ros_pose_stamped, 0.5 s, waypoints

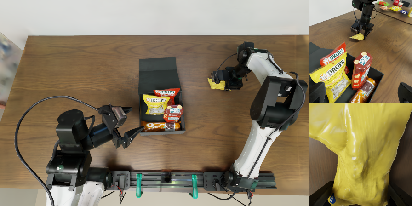R 443 -304 17, 1 9 -100, 100 2 1, 55. L 200 110 269, 50 -80 -33, -82 -56 13, 73. Camera 68 38 792, 33 2 -94, 1 -100 -2
right_pose: {position: {x: 0.4433, y: -0.3035, z: 0.0165}, orientation: {x: -0.698, y: -0.715, z: -0.036, w: 0.027}}
right_gripper: {position: 0.0546}
left_pose: {position: {x: 0.1998, y: 0.1098, z: 0.2688}, orientation: {x: 0.737, y: -0.347, z: 0.486, w: 0.317}}
left_gripper: {position: 0.0731}

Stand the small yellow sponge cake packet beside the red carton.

right_pose: {position: {x: 0.4433, y: -0.3035, z: 0.0165}, orientation: {x: -0.694, y: -0.719, z: -0.033, w: 0.026}}
right_gripper: {position: 0.0510}
left_pose: {position: {x: 0.1859, y: 0.1021, z: 0.2804}, orientation: {x: 0.668, y: -0.426, z: 0.520, w: 0.321}}
left_gripper: {position: 0.0736}
